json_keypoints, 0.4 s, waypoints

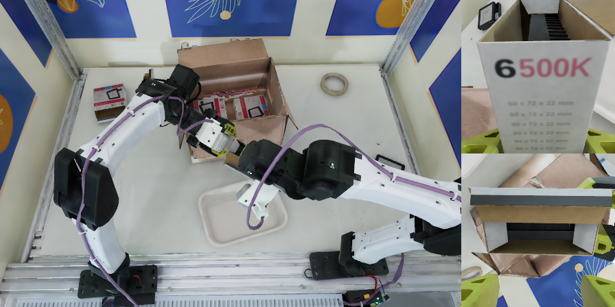R 181 -68 296, 65 23 -73, 30 80 52, 50. L 277 -4 224, -21 -76 -62, -70 56 -45, 37. Camera -175 18 942, 51 -3 -86, -7 -100 -1
{"right": {"points": [103.4, -95.3, 382.8, 170.7, -96.0, 277.4, 191.5, -39.7, 313.7]}, "left": {"points": [302.3, 87.1, 298.5, 257.4, 11.8, 211.7, 297.3, -19.9, 237.2]}}

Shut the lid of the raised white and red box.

{"right": {"points": [88.3, -80.5, 364.7, 156.7, -80.1, 260.0, 177.6, -24.4, 297.5]}, "left": {"points": [301.7, 87.1, 299.5, 258.6, 7.0, 218.0, 295.9, -15.1, 232.8]}}
